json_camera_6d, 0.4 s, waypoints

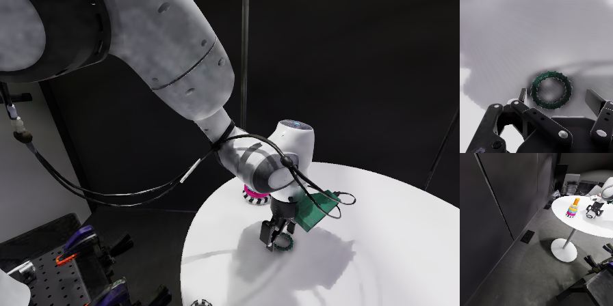R 142 245 629, 2 89 45, -76 31 -58, 88. Camera 528, -1 -88 -48
{"arm": {"position": [0.142, 0.245, 0.629], "rotation": [0.653, 0.333, -0.680, -0.757, 0.306, -0.578], "gripper": 0.088}}

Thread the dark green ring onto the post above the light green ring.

{"arm": {"position": [0.149, 0.244, 0.635], "rotation": [0.654, 0.361, -0.665, -0.756, 0.317, -0.572], "gripper": 0.088}}
